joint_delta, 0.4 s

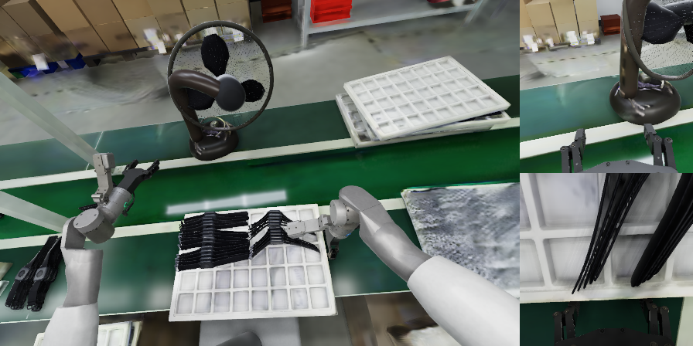R joints 15 68 -45 -98 -13 22 63, 303 -360 19, 0 7 -100, 100 -3 0, 72. L joints -1 7 -1 -102 -6 29 -8, 576 212 208, 95 -16 -26, -16 -99 1, 72. Camera 121 -220 761, 54 7 -84, -6 -99 -13

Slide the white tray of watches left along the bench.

R513461488467484549513500
